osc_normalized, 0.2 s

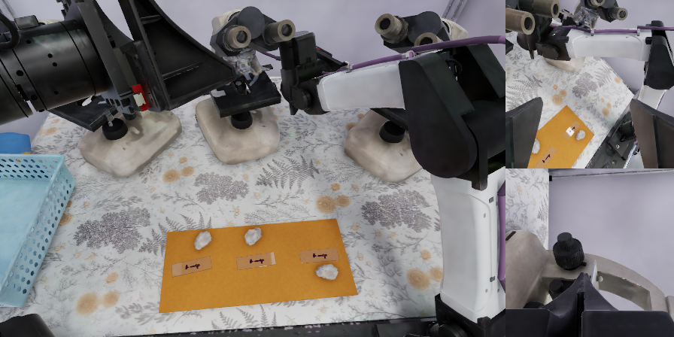R 523 -256 180, 70 -69 -16, 3 -19 98, 0. L 217 42 398, 59 -80 -10, -67 -56 49, 87. Camera -47 -2 571, 61 -2 -79, -5 -100 -1

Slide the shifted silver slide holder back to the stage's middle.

[-0.028, -0.021, -0.008, -0.002, 0.000, -0.050, 1.00, 0.000, 0.000, 0.000, 0.000, 0.000, 0.000, -1.00]
